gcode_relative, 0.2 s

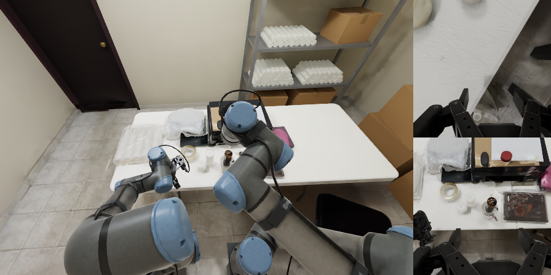R 372 -139 434, 47 -1 -88, -1 -100 1, 87. L 389 142 75, 7 -11 -99, -86 -51 0, 70. Camera -82 -50 982, 66 0 -75, -4 -100 -3

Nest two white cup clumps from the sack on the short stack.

T2 G91 G1 X-35.7 Y41.9 Z-4.0 A0.9 B0.4 C0.3 S70.0
